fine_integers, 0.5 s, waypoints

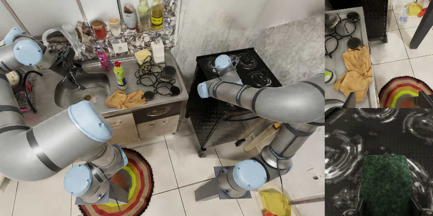R 615 -438 181, 37 -44 -82, -73 -68 4, 65. L 436 375 372, 1 -53 -85, -100 -4 1, 87. Camera -128 30 1039, 52 -3 -85, -3 -100 2
61547,-43788,18122,25367,-10765,7795,6536,43621,37467,37151,19436,-18688,5508,8741

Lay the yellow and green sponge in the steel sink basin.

65422,-19278,19639,30213,-1561,6953,2448,43644,37484,37153,19436,-18688,5508,8745
